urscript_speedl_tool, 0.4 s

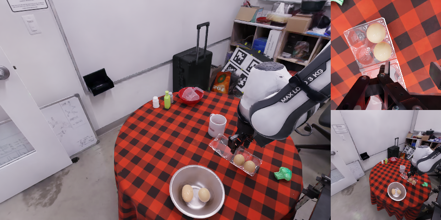R 262 559 438, -1 100 0, -89 -1 -45, 61. Camera 719, -3 63 78, 100 4 0

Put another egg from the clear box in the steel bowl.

speedl(in_tool([0.003, -0.056, 0.052, 0.00, -0.01, -0.43]), a=5)
rq_move(77)
